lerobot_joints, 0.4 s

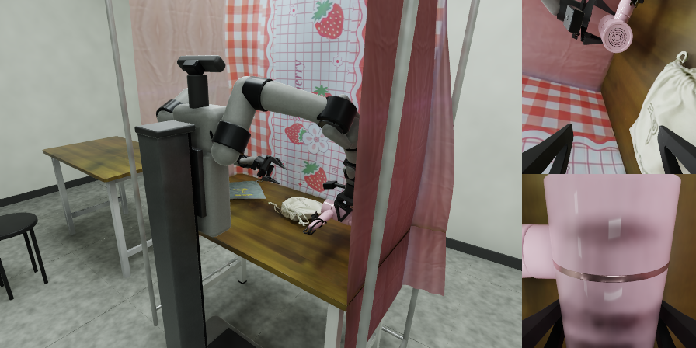R joints -58 73 -79 -96 7 7 -50, 366 -333 105, 1 18 -98, 100 -3 0, 66. L joints -22 43 -39 -96 -33 -53 -20, 402 -9 177, 3 -96 -29, -37 26 -89, 67. Camera -639 -755 651, 73 60 -34, 64 -77 0
{"right_j1.pos": -58.4, "right_j2.pos": 73.2, "right_j3.pos": -79.0, "right_j4.pos": -96.2, "right_j5.pos": 7.3, "right_j6.pos": 7.3, "right_j7.pos": -49.9, "right_grip.pos": 73, "left_j1.pos": -21.7, "left_j2.pos": 43.3, "left_j3.pos": -39.0, "left_j4.pos": -95.5, "left_j5.pos": -33.0, "left_j6.pos": -53.0, "left_j7.pos": -19.5, "left_grip.pos": 74}

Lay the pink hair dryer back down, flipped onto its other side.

{"right_j1.pos": -56.5, "right_j2.pos": 72.9, "right_j3.pos": -80.1, "right_j4.pos": -95.6, "right_j5.pos": 4.4, "right_j6.pos": 6.8, "right_j7.pos": -46.8, "right_grip.pos": 27, "left_j1.pos": -21.9, "left_j2.pos": 45.3, "left_j3.pos": -39.6, "left_j4.pos": -94.7, "left_j5.pos": -29.5, "left_j6.pos": -51.6, "left_j7.pos": -20.8, "left_grip.pos": 75}
